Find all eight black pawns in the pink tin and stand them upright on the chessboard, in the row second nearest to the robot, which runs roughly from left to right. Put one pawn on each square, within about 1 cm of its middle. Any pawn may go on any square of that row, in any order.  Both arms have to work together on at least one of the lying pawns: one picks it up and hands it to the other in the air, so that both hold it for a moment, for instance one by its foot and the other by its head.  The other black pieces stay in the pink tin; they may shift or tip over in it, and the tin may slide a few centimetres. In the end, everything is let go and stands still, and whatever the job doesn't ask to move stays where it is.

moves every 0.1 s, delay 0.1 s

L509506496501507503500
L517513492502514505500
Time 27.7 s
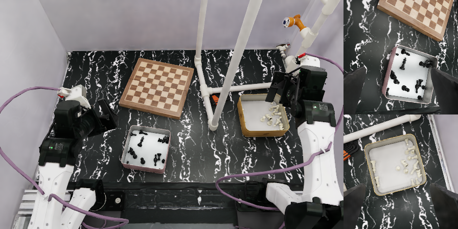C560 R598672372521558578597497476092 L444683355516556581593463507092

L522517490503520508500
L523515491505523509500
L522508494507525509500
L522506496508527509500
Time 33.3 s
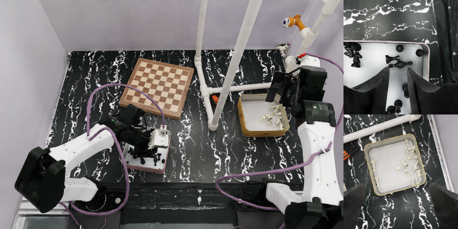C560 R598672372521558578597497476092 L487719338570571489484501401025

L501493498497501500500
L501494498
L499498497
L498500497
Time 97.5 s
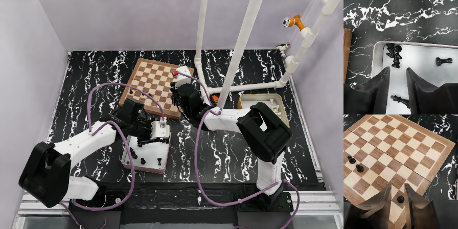C560 R504708405467528590594499535019 L489718353574567509492522403024

hold
hold
hold
hold
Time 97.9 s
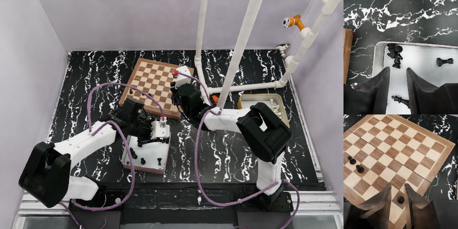C560 R504707405467528590594499535019 L489718354574566509492522403024

hold
L507511504
L513521507
L513523507
L512526506
L510520506
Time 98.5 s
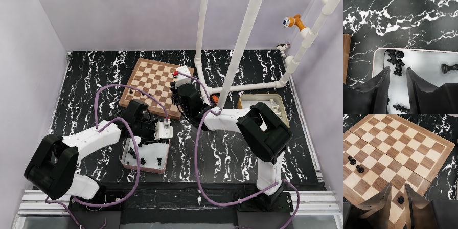C560 R504707405467528590594499535019 L493723355574567508490523403024

L511518506
L509518504499497499500
L507514503499497500500
L505512502498497500500
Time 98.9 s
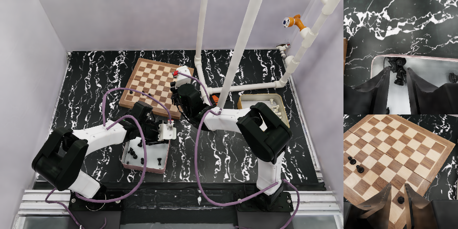C560 R504707405467528590594499535019 L496728357574566509490524403024

L505511502
L504512502498498500500
L504513501
L504512500
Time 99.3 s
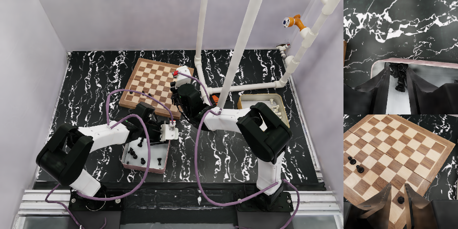C560 R504707405467528590594499535019 L497730358574566510491524403024

L502510499
L501508498498498500500
L499506497497498500500
L499506497497498500500
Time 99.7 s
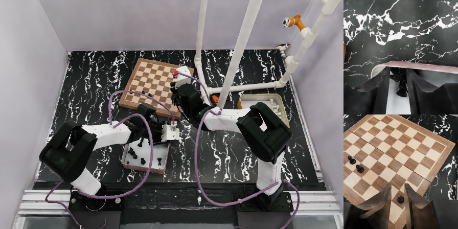C560 R504708405467528590594499535019 L498731358575566510491525404024

L499506497497498501500
L499506497497498501500
L499505497497499501500
L499504497
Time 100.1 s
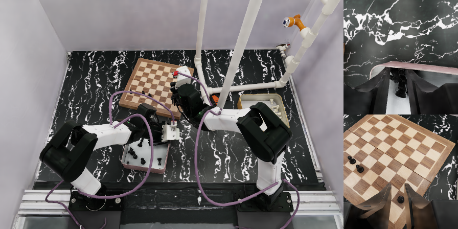C560 R504708405467528590594499535019 L498732358574566510492523403024

L499502498
hold
hold
hold
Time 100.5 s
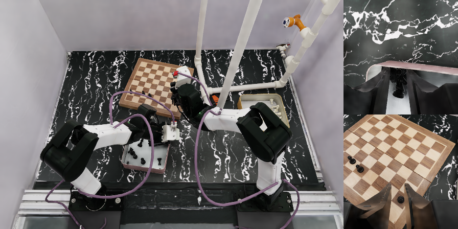C560 R504708405467528590594499535019 L498733358574566510493522403024

hold
L500500500500500500477
L500500500500500500476
L500500500500500500485
L500500500500500500493
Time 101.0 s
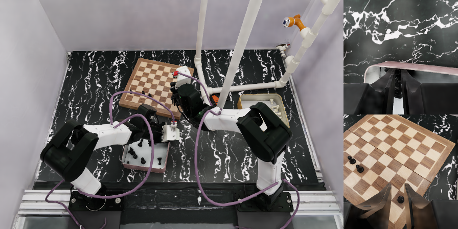C560 R504708405467528590594499535019 L498733358574566510493522403008

L500500500500500500493
L500500500500500500493
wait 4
L496487498
L493474497
L488460499500499500493
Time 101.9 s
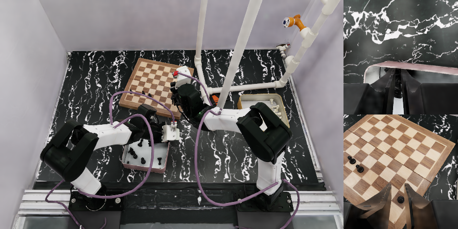C560 R504708405467528590594499535019 L497732357573567509492521402008

L487448503501497499493
L485442509502496498493
R505496489 L481453519500492499493
R510492479 L476465525498488499493
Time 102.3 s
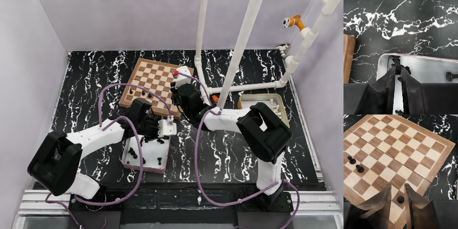C560 R504708405467528590594499535019 L494718359574566514497523403008

R514487470 L474473532497485499493
R509479478 L481481523498489499493
R507475473502501503500 L485483525498488499493
R508480467 L486487528498486499493
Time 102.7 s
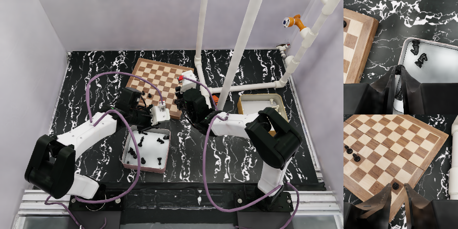C560 R509706399468528590594498534019 L487714366572566521509521403008

R514485458 L482488536498482499493
R516483455498499500500 L481489540499480499493
R516481456497499500500 L482488540500479498493
R517485457496498498500 L484487540502479498493
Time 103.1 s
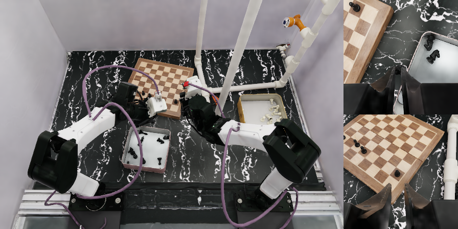C560 R514699386466527590594499535019 L482714374567568529525516405008

R517490456491495494500 L483485545503477498493
R518496454487491490500 L481484550503475498493
R515502463487491490500 L484483544504479498493
R512505462484487488500 L482483547504476498493
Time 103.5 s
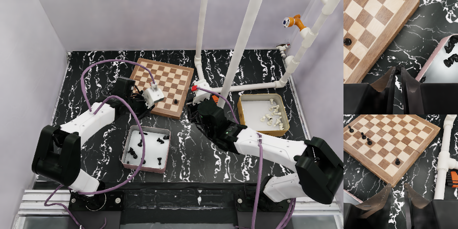C560 R519692375463531587592498540019 L478714383560569540544514411008

R509506461482485487500 L480483548504474498493
R509503460480483486500 L477483556504472498493
R509494462481482487500 L473484560504471498493
R508494469485485489500 L477484550504476498493
